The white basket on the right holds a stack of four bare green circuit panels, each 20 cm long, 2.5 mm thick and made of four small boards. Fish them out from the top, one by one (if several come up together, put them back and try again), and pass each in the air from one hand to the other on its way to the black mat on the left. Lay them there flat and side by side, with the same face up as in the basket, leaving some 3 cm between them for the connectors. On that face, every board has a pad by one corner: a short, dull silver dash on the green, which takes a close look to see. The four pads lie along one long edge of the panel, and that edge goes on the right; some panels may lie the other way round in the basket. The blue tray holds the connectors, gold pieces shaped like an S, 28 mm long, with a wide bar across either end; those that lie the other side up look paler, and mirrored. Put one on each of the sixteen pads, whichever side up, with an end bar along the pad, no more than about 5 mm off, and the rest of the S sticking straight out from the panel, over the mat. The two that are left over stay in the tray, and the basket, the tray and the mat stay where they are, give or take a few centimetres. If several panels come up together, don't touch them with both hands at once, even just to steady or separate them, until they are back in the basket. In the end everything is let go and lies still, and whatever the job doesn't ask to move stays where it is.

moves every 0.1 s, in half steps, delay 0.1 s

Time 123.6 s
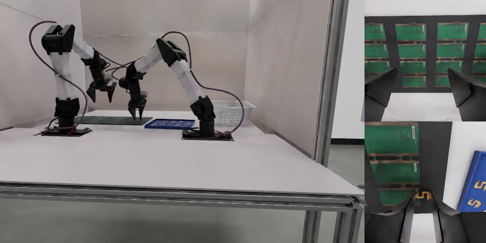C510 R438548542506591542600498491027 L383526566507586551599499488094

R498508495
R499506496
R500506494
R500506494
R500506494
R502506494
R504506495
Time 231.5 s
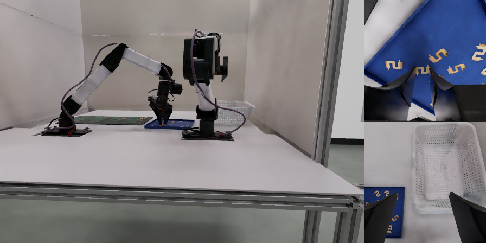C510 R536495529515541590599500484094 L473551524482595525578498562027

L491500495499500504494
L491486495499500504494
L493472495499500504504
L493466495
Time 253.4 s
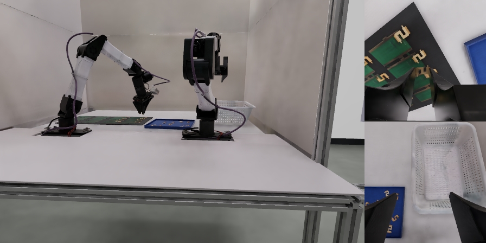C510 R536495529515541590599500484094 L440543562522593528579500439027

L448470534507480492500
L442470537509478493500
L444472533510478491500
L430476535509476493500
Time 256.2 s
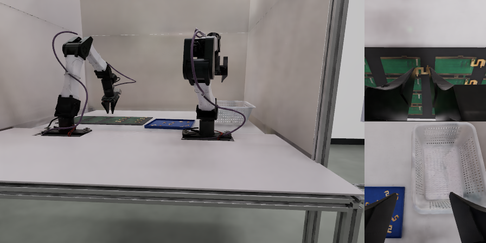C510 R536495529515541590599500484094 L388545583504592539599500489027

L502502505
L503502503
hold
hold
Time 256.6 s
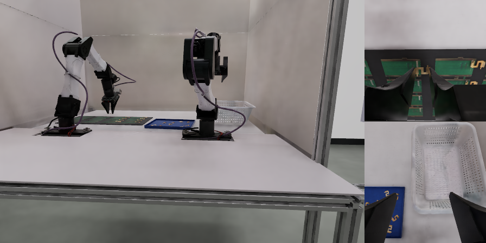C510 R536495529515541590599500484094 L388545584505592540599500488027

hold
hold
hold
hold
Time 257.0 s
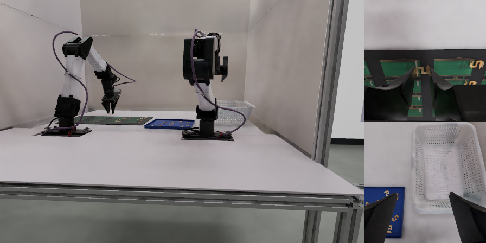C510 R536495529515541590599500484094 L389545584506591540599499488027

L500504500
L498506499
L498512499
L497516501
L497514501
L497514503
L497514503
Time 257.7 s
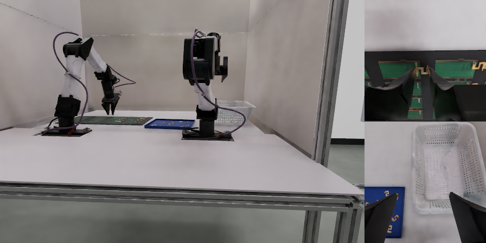C510 R536495529515541590599500484094 L388548584506592539599499488027

L497512503
L497510503
L499508504
L499504504
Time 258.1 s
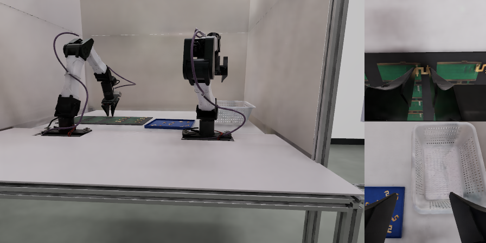C510 R536495529515541590599500484094 L388549584506592539599499488027

hold
hold
hold
hold
L500502500500498500518
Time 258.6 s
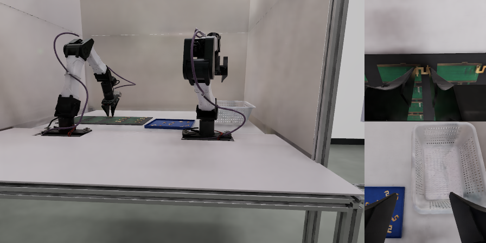C510 R536495529515541590599500484094 L388550584506592540599499488027

L501502498500498500518
L500500500500498500515
hold
hold
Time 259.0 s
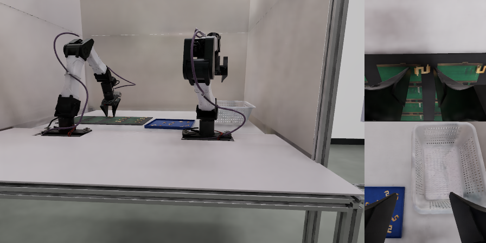C510 R536495529515541590599500484094 L388550584506592540599499488044

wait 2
L500484500
L500470500
L500466500
L501462503
L504450506
L506440508506500500500
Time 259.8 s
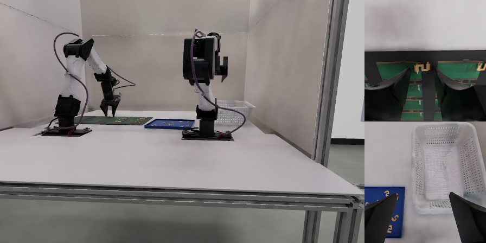C510 R536495529515541590599500484094 L388550583505593538599499488044

L532436499507508498494
L555436490509516499494
L579440479511524498493
L598444475511530498500
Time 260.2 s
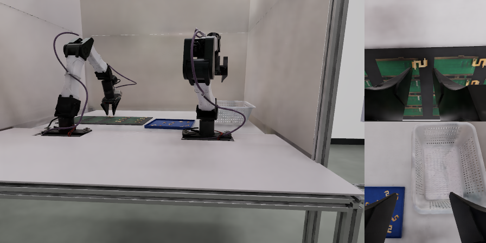C510 R536495529515541590599500484094 L391547582506593537599499485038

L597454473511532498500
L590466466510530497500
L587472463507530498500
L587472463508532496500
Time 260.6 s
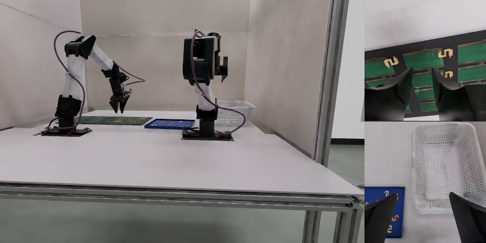C510 R536495529515541590599500484094 L405544578513592537595499470036

L592466469510534495500
L594466468510534495500
L594466469510534495500
L595466470511534493500
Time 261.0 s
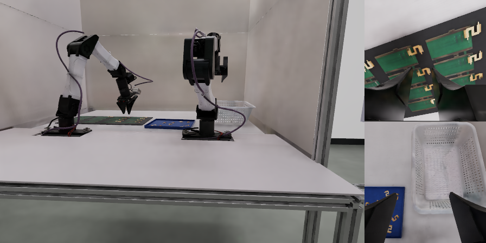C510 R536495529515541590599500484094 L418544572518592535590499456036

L597466473511534493500
L597466477512534491500
L601466478512534491500
L607466480512534491500
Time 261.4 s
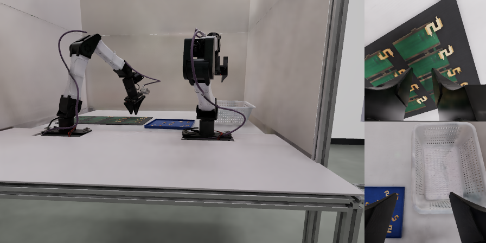C510 R536495529515541590599500484094 L430544566524591533582499443036

L605472480510534491500
L606480476509534493500
L602482475506536494500
L604480475506536494500
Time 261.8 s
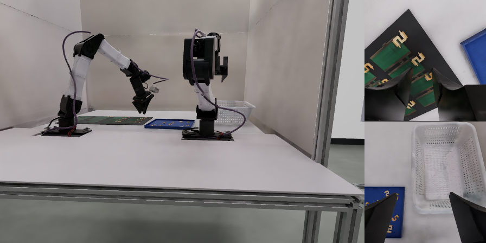C510 R536495529515541590599500484094 L444542561531590531572499431036

L605480473507536492500
L602482468505536493500
L599484467505536493500
L603484466505536493500
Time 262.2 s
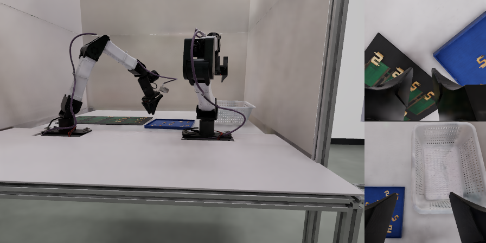C510 R536495529515541590599500484094 L458542557537589527561499420036

L600484463505536493500
L598486463504536495500
L597488460502536494500
L597490460501536496500
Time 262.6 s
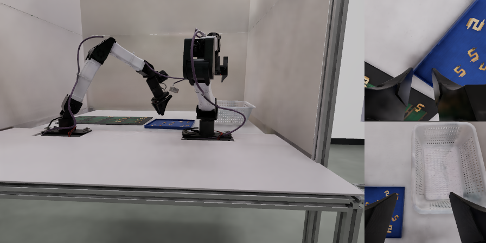C510 R536495529515541590599500484094 L472543553543588522548499412036

L593492459501536496500
L587494459501534496500
L575496461501532496500
L563496465501528496500
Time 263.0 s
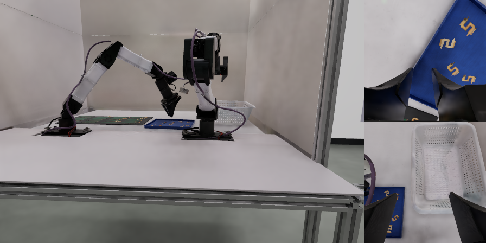C510 R536495529515541590599500484094 L485544548547587516534499406036

L552492472501524496500
L545490476501522496500
L537488479501518498500
L533488480499516497500
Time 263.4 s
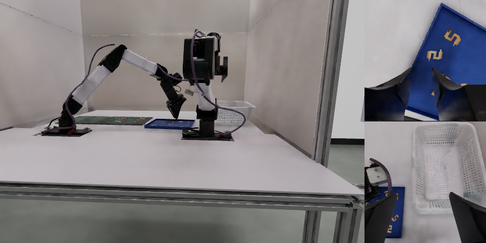C510 R536495529515541590599500484094 L491546546548587512526499403036

L531488479499514497500
L529488478499514497500
L529488478499514496500
L531488477501514496500
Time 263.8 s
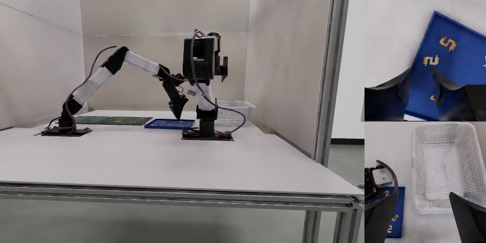C510 R536495529515541590599500484094 L494547545549587510523499403036

L526488480501514496500
L523486483501512496500
L518484485499510496500
L515482486499508496500
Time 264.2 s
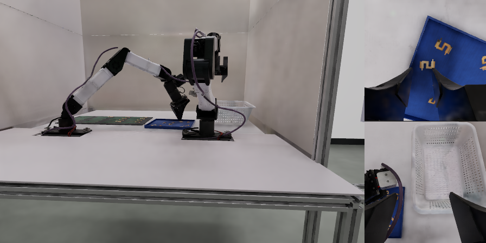C510 R536495529515541590599500484094 L496548544549587509520499402036

L515482488499508496500
L514484490501506496500
L510490491
L503496492
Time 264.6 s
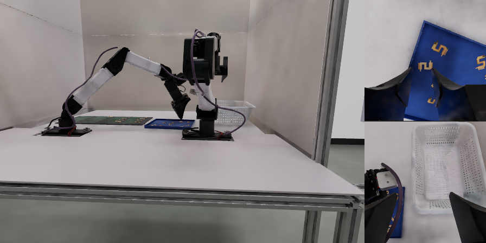C510 R536495529515541590599500484094 L498546543551586508517499402036

L499500497
hold
L499500504
hold
L499500504
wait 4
L497502501
L499504502
L498512499
L498518499
L498518499
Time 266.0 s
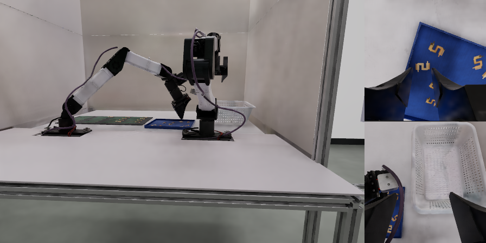C510 R536495529515541590599500484094 L498546542551586507516499401036

L498522499
L498524499499500502500
L498524499
L498526499
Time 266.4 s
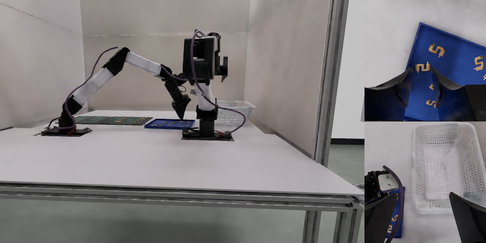C510 R536495529515541590599500484094 L498546542551586507516499401036

L496530499
L498526499
L496524499
L496522499
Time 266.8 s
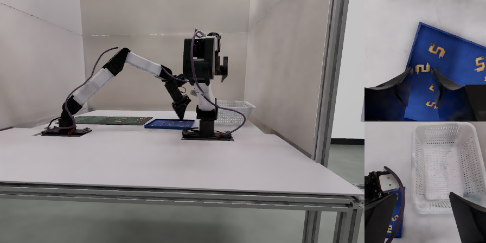C510 R536495529515541590599500484094 L499547542551586507516499401036

L496520499
L496522499
L496518499
L498512499
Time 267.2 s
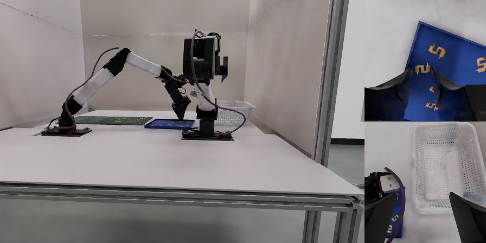C510 R536495529515541590599500484094 L498549542551586507516499401036

L500506500
hold
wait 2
L500498500501502498494
L500498500501502498494
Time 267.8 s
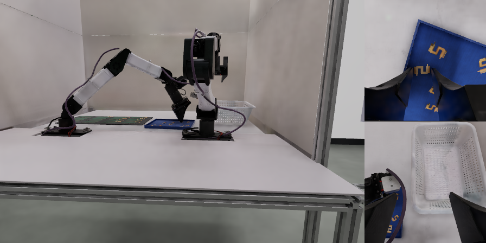C510 R536495529515541590599500484094 L498550542550586507516498401036

L500498500500500500488
L498500499500500500488
L498500499500500500488
L496500501500500500488
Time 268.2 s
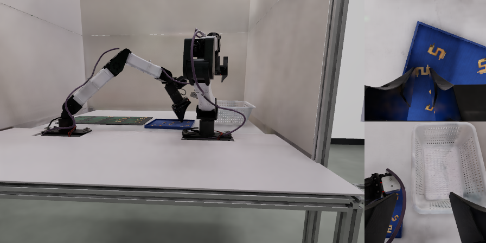C510 R536495529515541590599500484094 L499550542551586506516498401027

L498500499500500500494
L498500499499500502494
L496486499499500502494
L496472499499500502504
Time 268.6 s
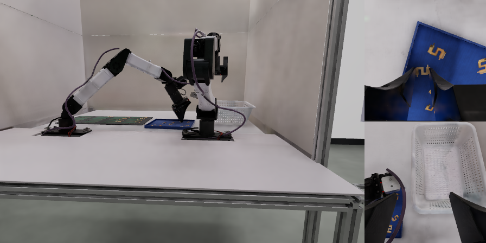C510 R536495529515541590599500484094 L499550542551586507516498401027

L498466499
L498462499
L500450500
L503440503
L489438507503496499500
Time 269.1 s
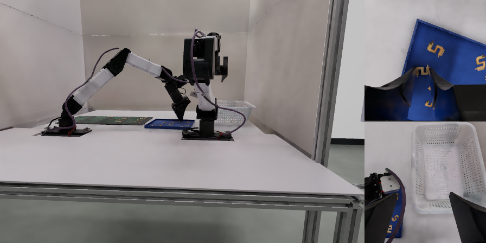C510 R536495529515541590599500484094 L498548541550587506516498401027

L474436512503490497500
L445444517503480499500
L419442524503472497500
L419432537505466491500
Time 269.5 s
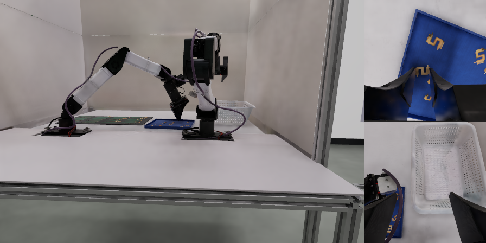C510 R536495529515541590599500484094 L493548540546589505517497402027

L424428547509462486500
L432434548510462484500
L428446542508462488500
L424450541508460490500
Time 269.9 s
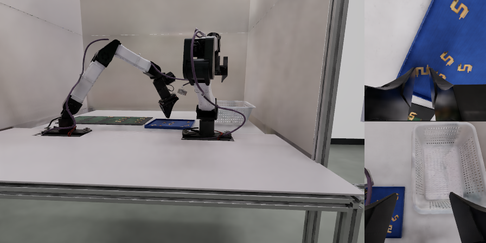C510 R536495529515541590599500484094 L478545544545589513532498405027

L421450544508460490500
L421450544508458488500
L419450543508460488500
L419454543508460490500
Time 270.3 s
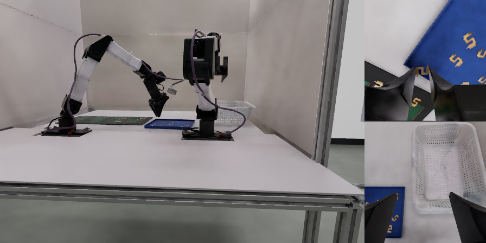C510 R536495529515541590599500484094 L465544548542589520547498412027

L420456542508460490500
L418460541509460493500
L414462540509460493500
L414462540509460493500
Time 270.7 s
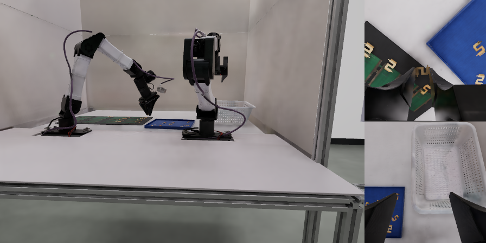C510 R536495529515541590599500484094 L451543552538588527561498421027

L414464540509460493500
L414464540509460493500
L415468538508460494500
L413470537508460494500
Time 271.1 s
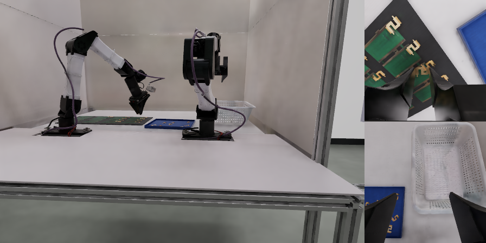C510 R536495529515541590599500484094 L437542556533588534573498432027

L411470536508460494500
L409472536508462494500
L409474536508462494500
L409474536508462496500
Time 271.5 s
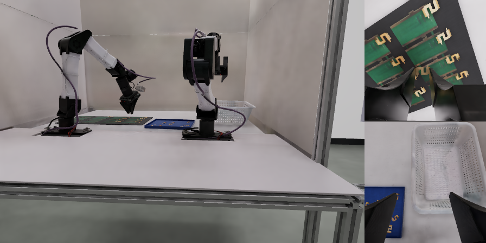C510 R536495529515541590599500484094 L423542560527588540584498446027

L411476534508462496500
L410480534508462496500
L408484531508462496500
L408486531507464498500
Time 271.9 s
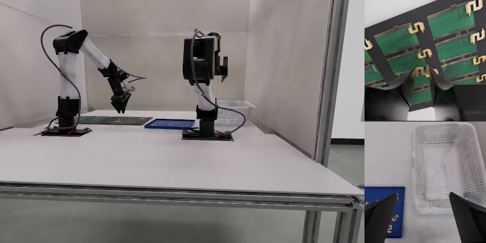C510 R536495529515541590599500484094 L409542564520588544592498461027

L417490530509466499500
L431492528509470499500
L443494524509474499500
L453490524509478499500
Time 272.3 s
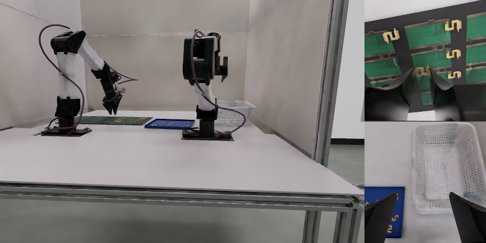C510 R536495529515541590599500484094 L397544567513588546597499475027

L460490522509482499500
L470490519507484498500
L473492516507486498500
L478492515506488500500
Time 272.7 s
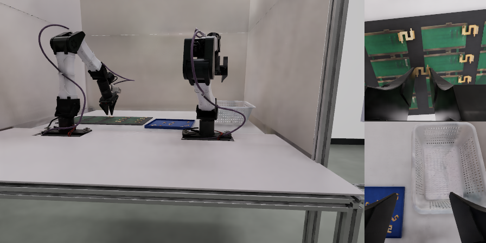C510 R536495529515541590599500484094 L392545569511587548598499481027

L476496513504488499500
L476496513504488499500
L476498513504486499500
L480500510503488499500
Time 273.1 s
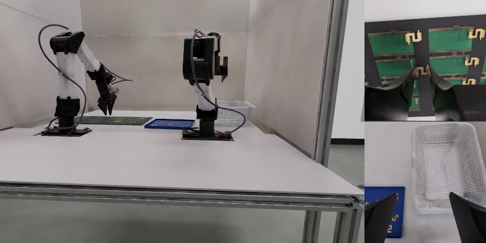C510 R536495529515541590599500484094 L389545570509586550599499484027

L485498507502490501500
L489496507502492501500
L492496506502492501500
L492496506502492501500
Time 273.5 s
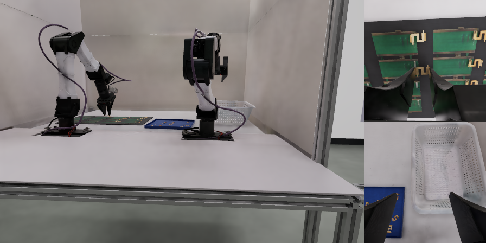C510 R536495529515541590599500484094 L388546570509586550599499486027

L492496506502492501500
L492496506502492501500
L494496506502494501500
L494496506
L496496505
L499496504
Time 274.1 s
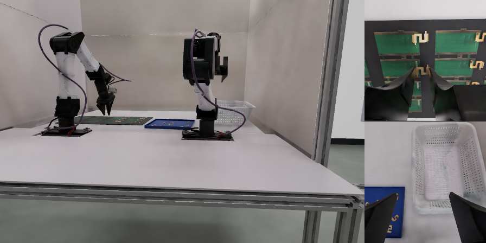C510 R536495529515541590599500484094 L387546570507586551599499488027

L501498504
L503498503
L503498503
L501498503
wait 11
L501500503
L501502503
L501508504
L501512504
L501516504
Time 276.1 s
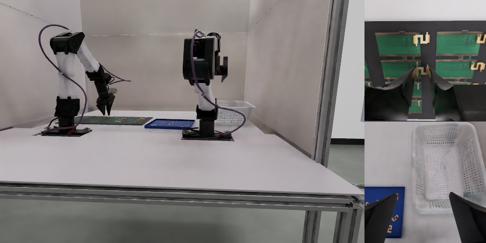C510 R536495529515541590599500484094 L387546571507586551599499489027

L499520502
L498518499
L498518495
L497516490
